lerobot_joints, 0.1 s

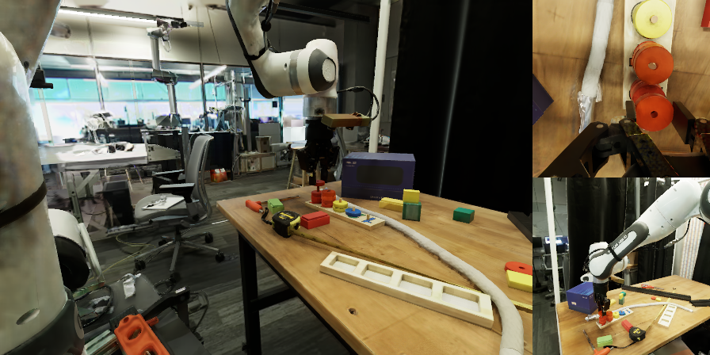R joints 4 25 10 -106 -4 130 -67, 622 146 77, 0 0 -100, -99 12 0, 35. Camera 63 -302 246, 62 75 -22, 76 -65 -3
{"j1.pos": 4.3, "j2.pos": 24.7, "j3.pos": 9.6, "j4.pos": -106.0, "j5.pos": -4.1, "j6.pos": 129.9, "j7.pos": -67.1, "grip.pos": 43}

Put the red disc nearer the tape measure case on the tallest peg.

{"j1.pos": 4.4, "j2.pos": 25.0, "j3.pos": 9.6, "j4.pos": -106.3, "j5.pos": -4.3, "j6.pos": 130.4, "j7.pos": -67.1, "grip.pos": 0}
